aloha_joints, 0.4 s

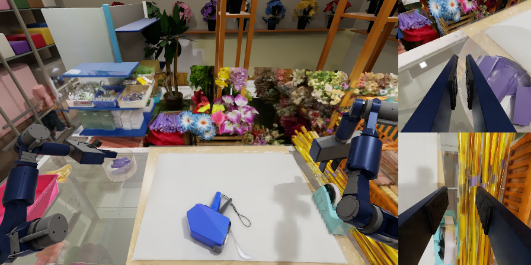R joints -44 90 118 -77 -27 102 -36, 635 -485 111, 18 -20 -96, 3 -98 21, 36. L joints -131 -88 71 -70 -29 80 49, 731 396 100, 60 -47 -65, -57 -82 6, 8. Torso joints 646. Base. Camera 111 1 659, 81 2 -58, 1 -100 -2
[-2.282, -1.537, 1.244, -1.223, -0.510, 1.398, 0.857, 0.09, -0.761, 1.574, 2.066, -1.336, -0.480, 1.782, -0.621, 0.42, 0.646, 0.000, 0.000, 0.000]

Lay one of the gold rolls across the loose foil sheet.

[-2.271, -1.536, 1.243, -1.192, -0.518, 1.364, 0.880, 0.00, -0.774, 1.568, 2.075, -1.296, -0.464, 1.747, -0.617, 0.28, 0.646, 0.000, 0.000, 0.000]
